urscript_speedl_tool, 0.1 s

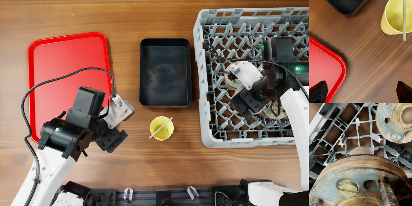R 272 708 241, -3 99 15, 75 -8 66, 93. L -112 734 161, 30 91 27, 67 -1 -74, 76. Camera 909, 0 95 30, 100 0 0

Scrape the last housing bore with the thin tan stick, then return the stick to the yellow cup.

speedl(in_tool([-0.004, 0.004, 0.002, -0.02, -0.05, -0.04]), a=5) # right
rq_move(114) # right
speedl(in_tool([0.000, 0.000, 0.000, 0.00, 0.00, 0.00]), a=5) # left
rq_move(51) # left
